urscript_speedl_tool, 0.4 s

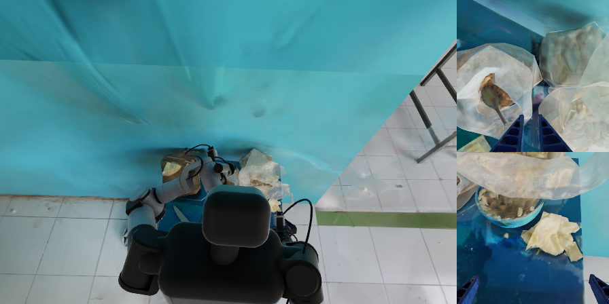R 234 1188 373, -8 56 82, 100 1 9, 103. L 30 1108 575, 27 82 51, 87 -44 24, 15. Camera 1277, 2 85 53, 100 -3 0

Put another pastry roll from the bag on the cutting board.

speedl(in_tool([0.000, 0.000, 0.000, 0.00, 0.00, 0.00]), a=5) # right
rq_move(0) # right
speedl(in_tool([-0.173, 0.172, 0.047, -0.21, 0.05, -0.39]), a=5) # left
rq_move(218) # left
